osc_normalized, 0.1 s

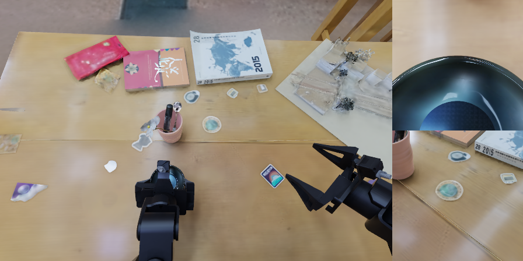R 378 -150 198, 69 59 -42, 65 -76 -1, 98. L 359 160 63, 58 -1 -82, -4 -100 -2, 92. Camera 303 104 617, 35 -4 -94, -4 -100 3

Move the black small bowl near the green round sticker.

[0.000, 0.000, 0.000, 0.000, 0.000, 0.000, -1.00, 0.052, -0.159, -0.001, 0.005, -0.003, -0.102, -0.03]
